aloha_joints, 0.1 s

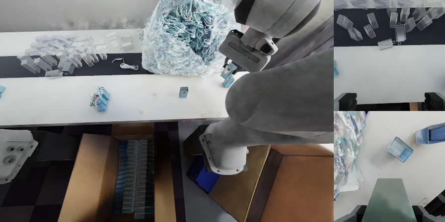R joints -11 -10 -6 -163 15 137 70, 300 -540 151, -18 26 -95, -81 -59 0, 41. L joints -1 -39 0 -158 -1 119 46, 327 467 326, 0 -1 -100, -2 -100 1, 78. Camera -76 -224 523, 41 -1 -91, -4 -100 0
[-0.016, -0.682, 0.001, -2.765, -0.012, 2.082, 0.803, 1.00, -0.197, -0.173, -0.105, -2.839, 0.263, 2.388, 1.218, 0.53]

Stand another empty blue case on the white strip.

[-0.016, -0.682, 0.001, -2.765, -0.012, 2.082, 0.803, 1.00, -0.144, -0.265, -0.053, -2.916, 0.198, 2.362, 1.143, 0.48]
